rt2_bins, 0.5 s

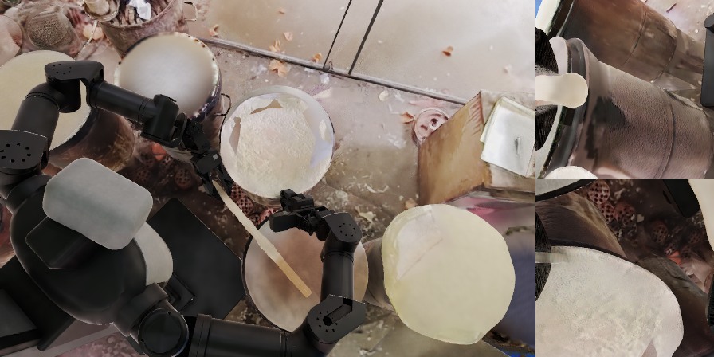R 432 -164 60, 6 60 -80, 61 61 51, 9. L 297 -29 94, -25 -73 -63, 96 -11 -26, 27. Camera 218 -292 1262, 18 17 -97, 68 -73 0

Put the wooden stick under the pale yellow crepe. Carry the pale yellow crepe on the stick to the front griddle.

0 135 134 128 128 128 128 255 128 128 128 128 128 128 255
